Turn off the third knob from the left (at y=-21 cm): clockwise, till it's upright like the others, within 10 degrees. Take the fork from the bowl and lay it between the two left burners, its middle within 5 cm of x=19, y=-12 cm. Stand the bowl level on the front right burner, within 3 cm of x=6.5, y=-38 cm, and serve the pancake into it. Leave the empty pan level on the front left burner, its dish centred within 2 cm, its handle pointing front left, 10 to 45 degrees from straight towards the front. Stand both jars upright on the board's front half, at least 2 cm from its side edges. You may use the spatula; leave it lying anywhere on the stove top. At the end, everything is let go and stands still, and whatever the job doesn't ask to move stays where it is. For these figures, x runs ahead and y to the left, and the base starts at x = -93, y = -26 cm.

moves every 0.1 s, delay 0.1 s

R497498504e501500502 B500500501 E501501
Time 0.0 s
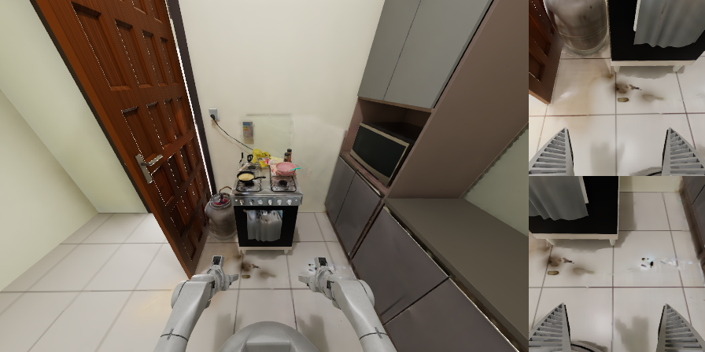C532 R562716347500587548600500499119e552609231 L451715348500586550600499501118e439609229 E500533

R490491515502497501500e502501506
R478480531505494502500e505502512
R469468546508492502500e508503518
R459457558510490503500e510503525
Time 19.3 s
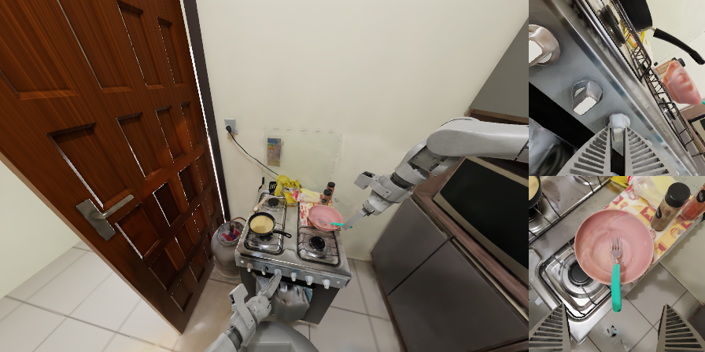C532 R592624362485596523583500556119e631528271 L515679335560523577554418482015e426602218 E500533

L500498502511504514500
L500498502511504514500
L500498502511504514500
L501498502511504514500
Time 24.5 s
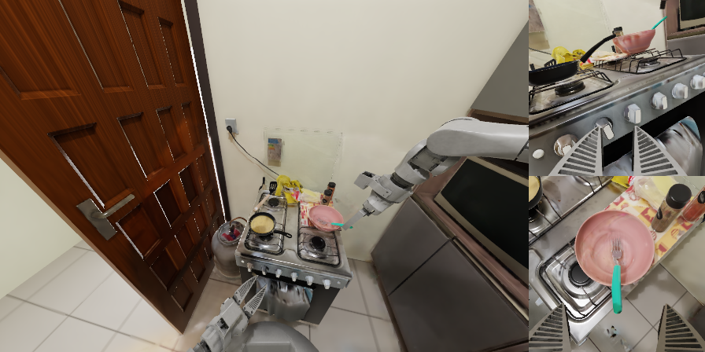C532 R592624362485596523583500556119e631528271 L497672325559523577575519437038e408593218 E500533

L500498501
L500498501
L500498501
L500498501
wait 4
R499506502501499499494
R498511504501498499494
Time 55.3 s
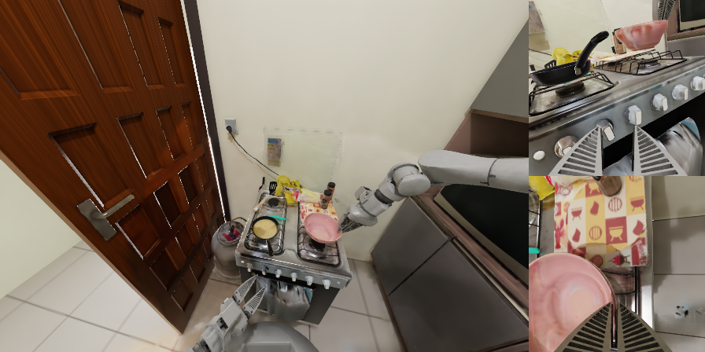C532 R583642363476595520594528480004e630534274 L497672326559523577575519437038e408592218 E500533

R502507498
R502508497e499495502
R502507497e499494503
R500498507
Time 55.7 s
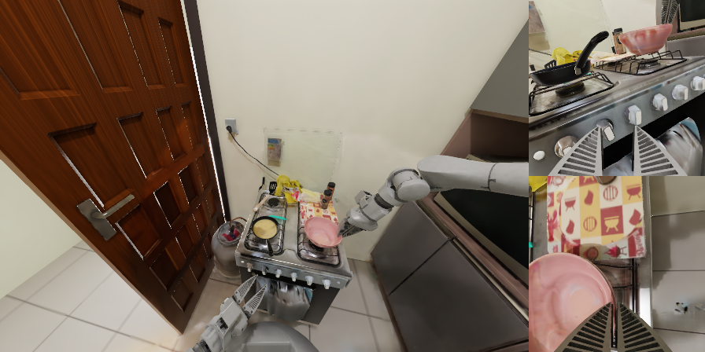C532 R584645360476595519594528479004e630534273 L497672326559523577575519437038e408592218 E500533

R500501504
R500504500
R501505499
R501506498
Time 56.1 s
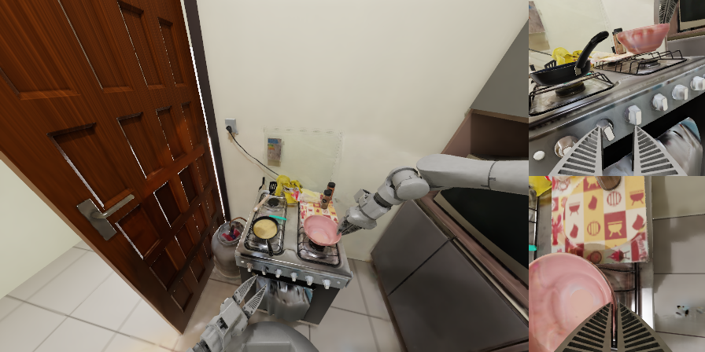C532 R583644361476595520594528480004e630533274 L497672326559523577575519437038e408592218 E500533

R501506498e499495503
R501506498e499493504
R500498506
R500500504
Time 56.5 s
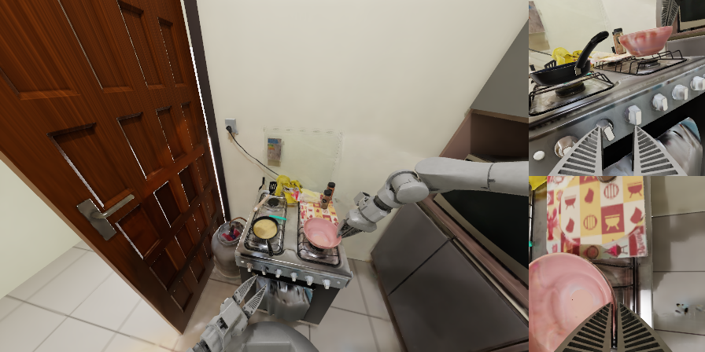C532 R583646360476595520594528479004e630531274 L497672326559523577575519437038e408592218 E500533

R500503501
R501504500
R502505500
R502506500e498494505
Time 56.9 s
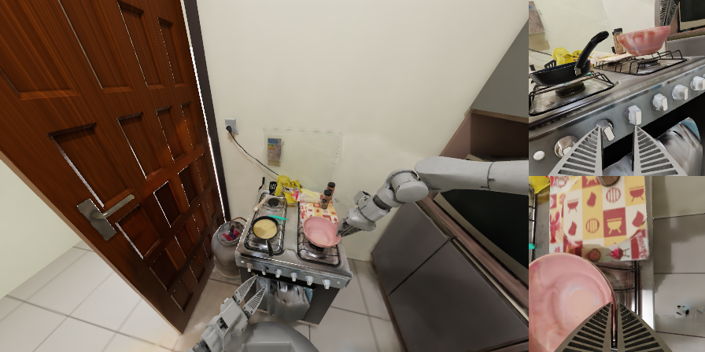C532 R582646360476595520594528480004e630531274 L497672326559523577575519437038e408592218 E500533

R502505500e499494505
R503500503
R503501502
R503502501
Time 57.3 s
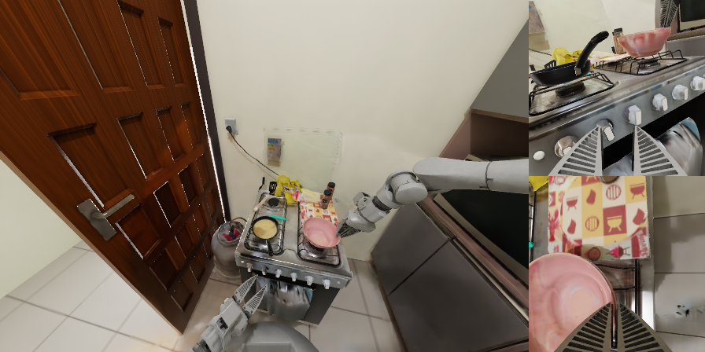C532 R582647360476595520594528480004e630530275 L497672326559523577575519437038e408592218 E500533

R502502501
R502501501
R502501501
hold
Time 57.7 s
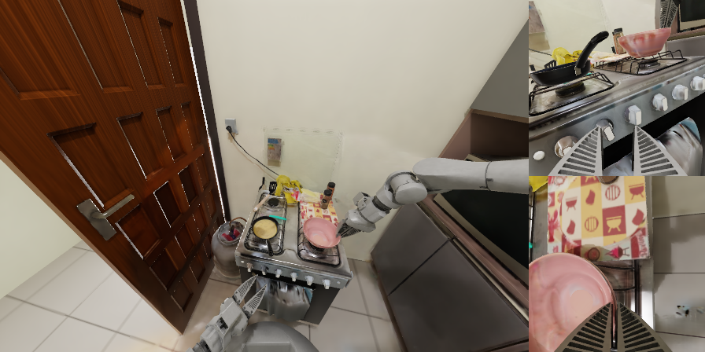C532 R583647360476595520594528480004e630530275 L497672326559523577575519437038e408592218 E500533

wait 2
L500499501500499499500e500500499
L499494504499497497500e501500498
L498487509498494493500e502500496
L497482513496492490500e503500495
L496479515495490487500e504500494
L495476516495489484500e505501493
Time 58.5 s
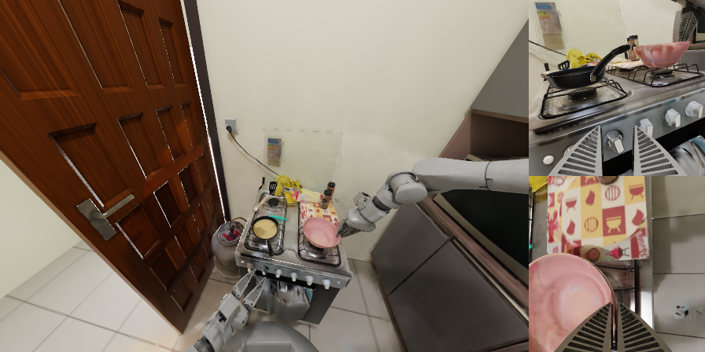C532 R583647361476595520594528480004e630529275 L495665330554519582582508444038e409592216 E500533

L492475516493487481500e507501491
L490474516492486479500e507501490
L490477514491485477500e507501490
L488480513490485475500e508501489
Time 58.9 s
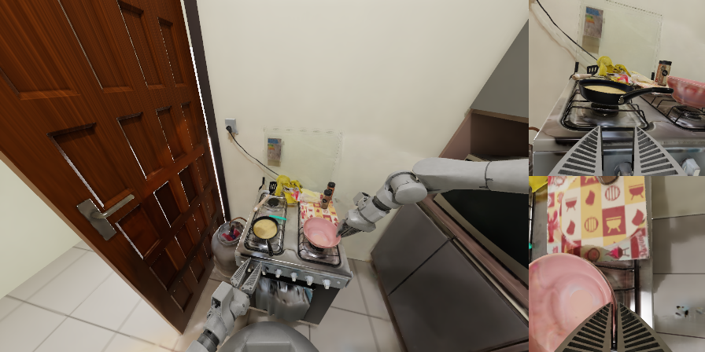C532 R583647361476595520594528480004e630529275 L490654339540514591590474464038e411593212 E500533

L488483511489486474500e508500488
L490486508488486473500e508499488
L493488505487486472500e508499488
L496492501487487471500e509499487
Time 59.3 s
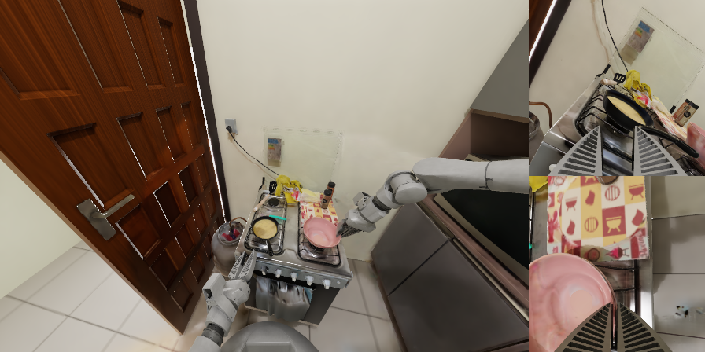C532 R583647361476595520594528480004e630529275 L485648343527516595579441487038e414593209 E500533

L500495498488489471500e509499487
L504496496488490471500e508498488
L508495495488491472500e508498489
L511495494488492473500e507498489
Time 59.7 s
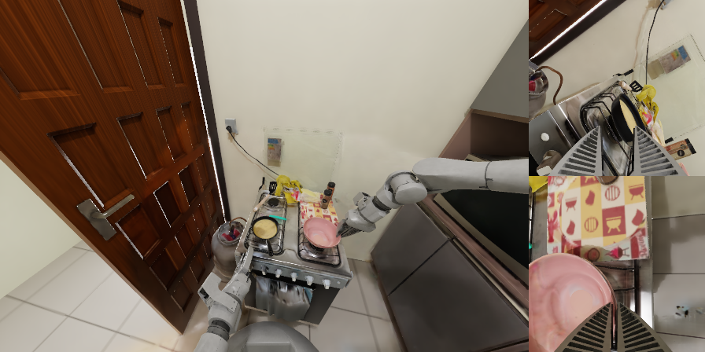C532 R583647361476595520594528480004e630529275 L484647342520523595548413512038e417592204 E500533

L514495493489494475500e507498490
L516494493491495477500e507498490
L516494493492495479500e507498492
L515493493493496482500e506498493
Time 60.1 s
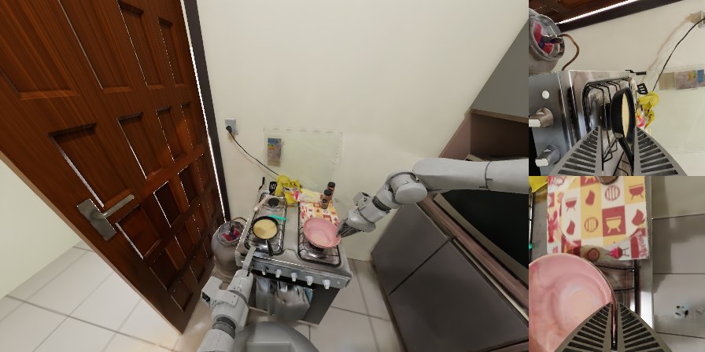C532 R583647361476595520594528480004e630529275 L489645340520530593513405528038e420591201 E500533

L512493495494498486500e504498494
L510495496496499489500e503498495
L505497498498499494500e502499498
L502498499e501500499
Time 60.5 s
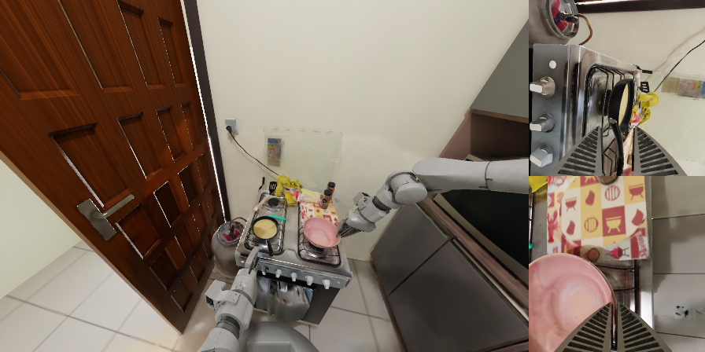C532 R583647361476595520594528480004e630529275 L493643338523533591495406535038e421591198 E500533

hold
hold
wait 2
L505502503
L510503506
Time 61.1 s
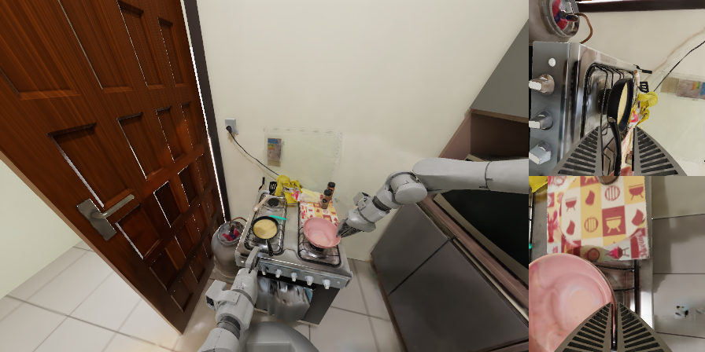C532 R583647361476595520594528480004e630529275 L494643338524533591493407536038e422591199 E500533

L511502510500499500500
L508500509
L508499510
L510501510
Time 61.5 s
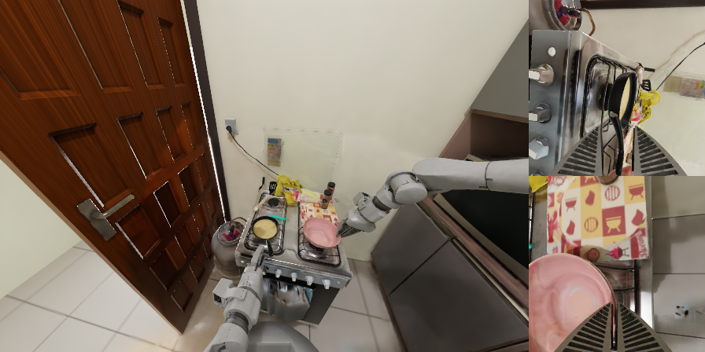C532 R583647361476595520594528480004e630529275 L498644340523534591493407536038e426594200 E500533

L511501511500500500500
L508500509
L507499509
L508501509
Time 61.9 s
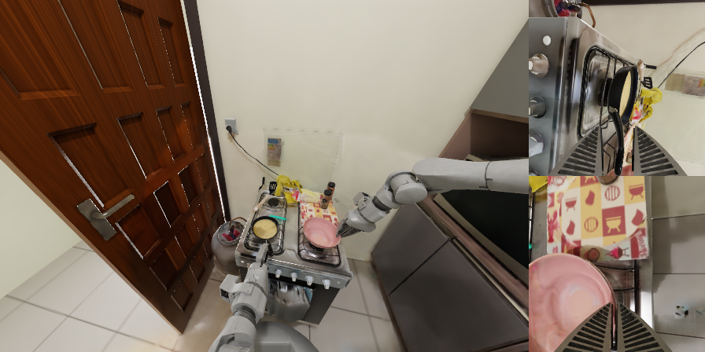C532 R583647361476595520594528480004e630529275 L503645343523534591492407537038e430597203 E500533

L507501509
L506500508
L506500507
L504500506
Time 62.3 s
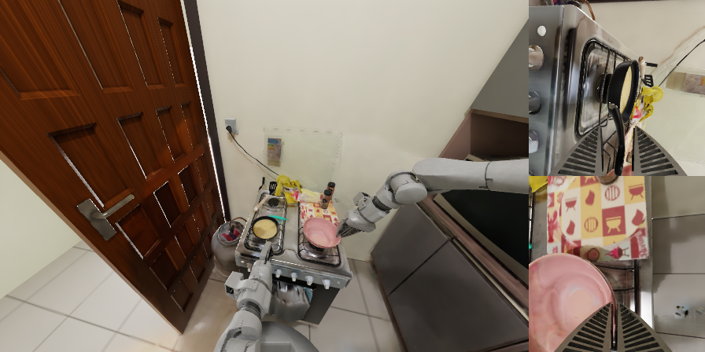C532 R583647361476595520594528480004e630529275 L505645345523534591492407537038e432599205 E500533

L501500505
L500500505
L500500504500500501461
L500499503500500501461
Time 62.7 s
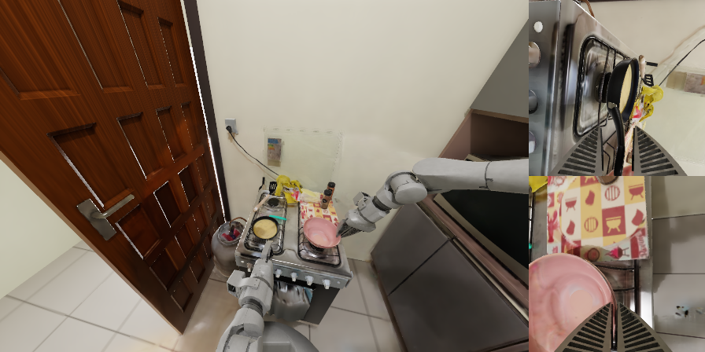C532 R583647361476595520594528480004e630529275 L506646347523535591492408537018e433600207 E500533

L500498502501500501482
L500500501500500500487
L500500501500500500487
L500500501500500501487
L500494501
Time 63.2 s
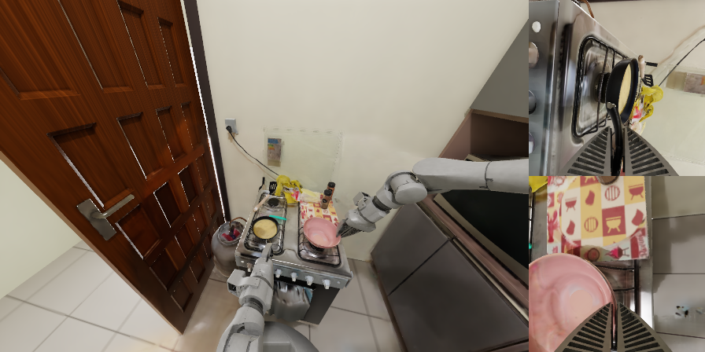C532 R583647361476595520594528480004e630529275 L506645347523534591492407537014e434600207 E500533

L500488501
L499484501
L499482501
L499487500
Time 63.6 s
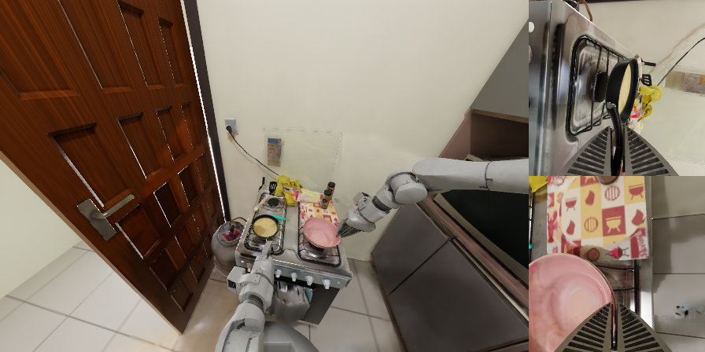C532 R583647361476595520594528480004e630529275 L506642347523535591493408538014e434600207 E500533

L499493500
L499497500
L500497500
L500497500
L500497500
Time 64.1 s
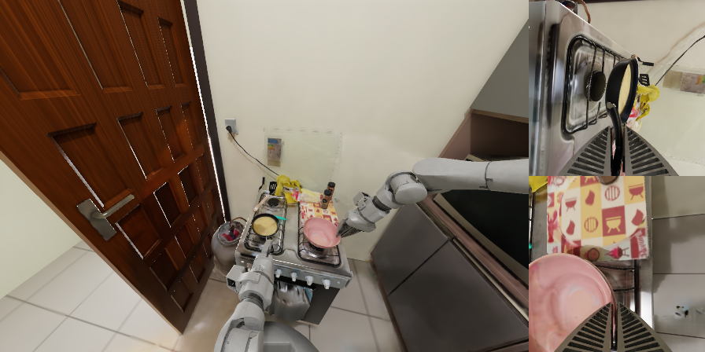C532 R583647361476595520594528480004e630529275 L506640347523535591493408538014e434600206 E500533

L499498500
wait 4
L506496504501503500490e496501505
L521486512505510501490e487505519
L540474520508519504490e477508538
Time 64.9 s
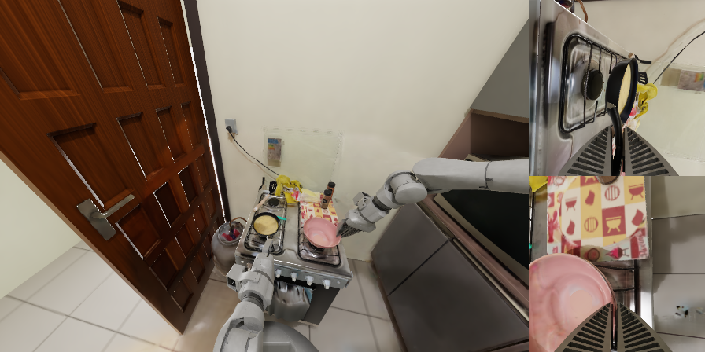C532 R583647361476595520594528480004e630529275 L508638348526533591495407536014e432600209 E500533

L552463524512526509490e468508556
L555458522515531514490e460502570
L550462516516533519490e455492580
L537469510517533524490e454480583
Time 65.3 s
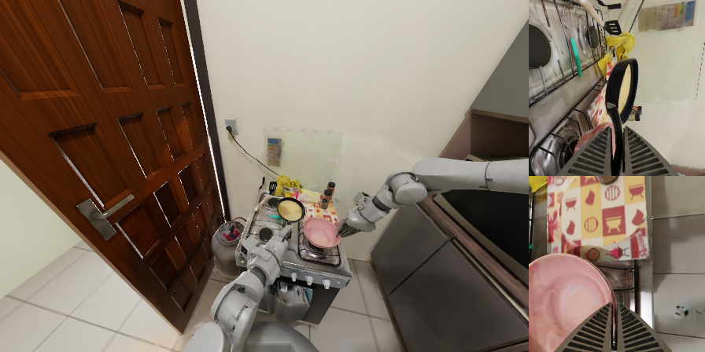C532 R583647361476595520594528480004e630529275 L531623356558526577524404514014e417599233 E500533

L518479509517531529490e456468579
L498488511517526531490e459458571
L480492515516520530490e464453559
L471496516513515528490e471454545
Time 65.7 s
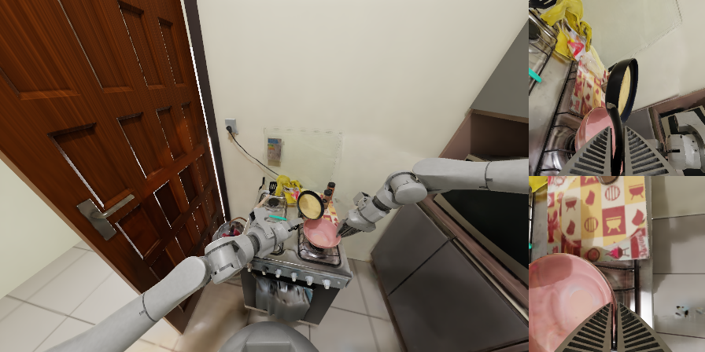C532 R583647361476595520594528480004e630529275 L535619358571536560556419482014e402589258 E500533

L471496516510510522490e480462531
L479495512506505514490e488476518
L490497506502502506490e495489508
L498498503
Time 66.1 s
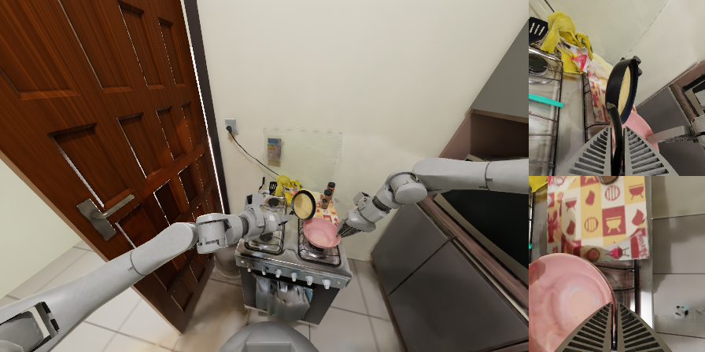C532 R583647361476595520594528480004e630529275 L526618362568548556572439466013e395576269 E500533

L499498502
L499498502
L499499502
L500499502
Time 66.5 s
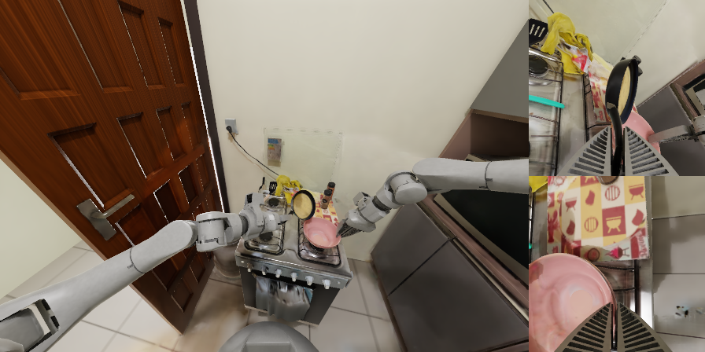C532 R583647361476595520594528480004e630529275 L526618362567549556572440465013e394576270 E500533

hold
hold
L504501499505502503490
L509502499511505506490
L513503493513504507490
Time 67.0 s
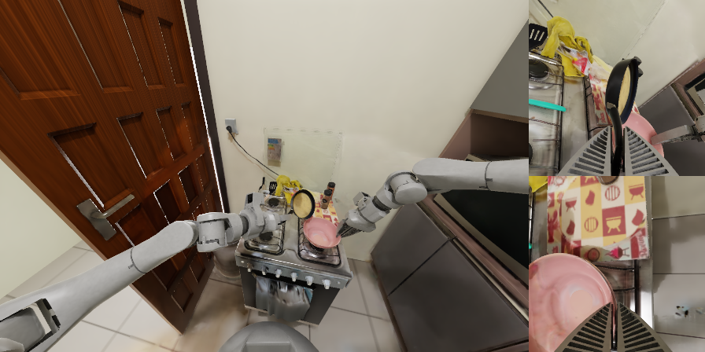C532 R583647361476595520594528480004e630529275 L526618362567548557573444461013e395576270 E500533

L511503492513501507490
L509502492508500505490
L507503492509500506490
L506504492513500508490
